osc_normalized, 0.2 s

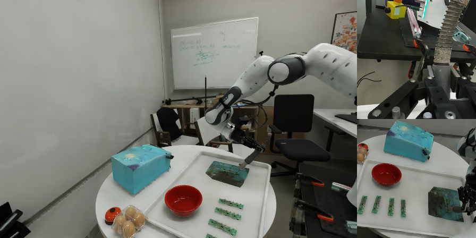R 369 -160 181, -91 28 -31, 21 95 23, 24. Camera 302 740 590, 50 -82 -27, -86 -51 -5

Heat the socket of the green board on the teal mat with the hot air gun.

[0.004, -0.002, 0.002, 0.001, -0.004, -0.001, 1.00]
